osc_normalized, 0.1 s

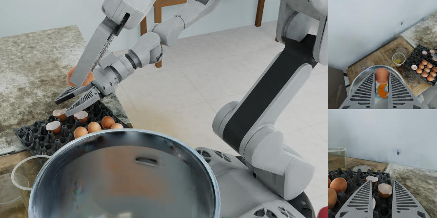R 606 -204 87, 96 5 -29, 7 -100 6, 55. L 694 236 468, 49 -22 -84, -66 -72 -19, 36. Base. Camera 886 755 805, -44 -66 -61, -83 55 0

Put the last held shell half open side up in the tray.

[0.001, 0.108, 0.113, 0.135, -0.034, -0.016, 0.07, 0.000, 0.000, 0.000, 0.000, 0.000, 0.000, 0.45, 0.000, 0.000, 0.000]
